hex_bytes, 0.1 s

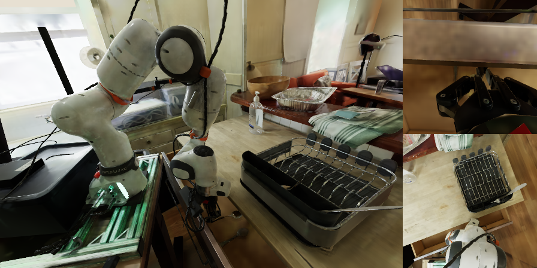R -28 641 478, 0 100 -2, -46 1 89, 20. Camera 497, -5 44 90, 99 11 0

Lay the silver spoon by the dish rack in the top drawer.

7FE7FF822800800800FF9
